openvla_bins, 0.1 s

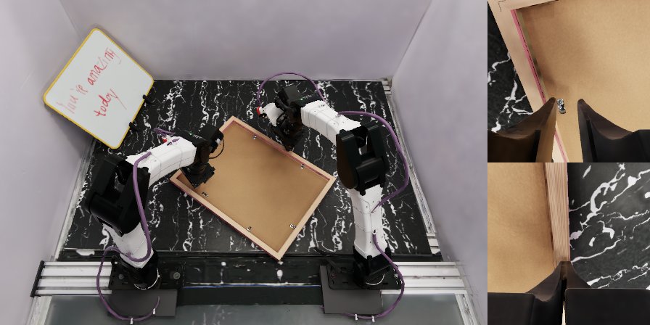R 148 -54 1105, -24 32 92, 62 -68 40, 0. L -141 60 1020, -23 26 94, 75 -57 34, 22. Camera 957, 0 -51 -86

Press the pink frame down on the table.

128 128 128 128 128 128 0 131 133 127 128 128 127 62
